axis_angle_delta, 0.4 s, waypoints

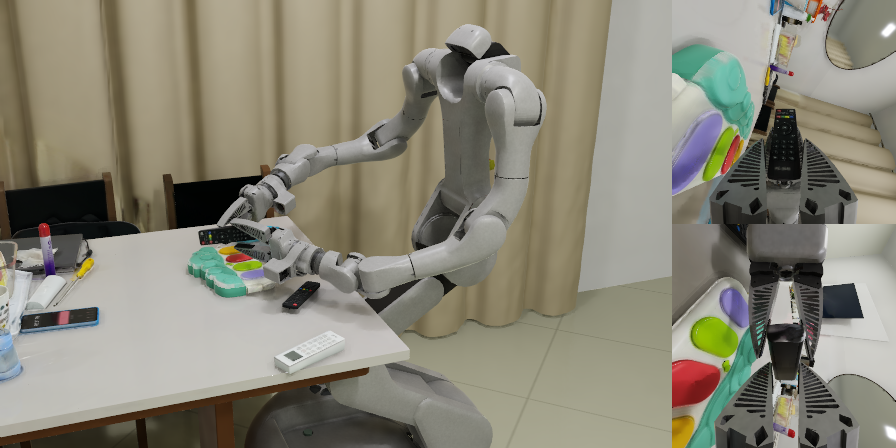R 590 -161 127, 75 60 -27, 15 24 96, 45. L 560 -135 124, 61 -79 9, 16 24 96, 69. Camera 969 1680 827, -33 -88 -34, -94 35 0

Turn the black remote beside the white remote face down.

right position: 0.1 -0.1 0.0; gripper: 3.9
left position: -0.3 0.4 0.1; rotation: 0.69 -0.72 -0.01 0.2; gripper: 7.0
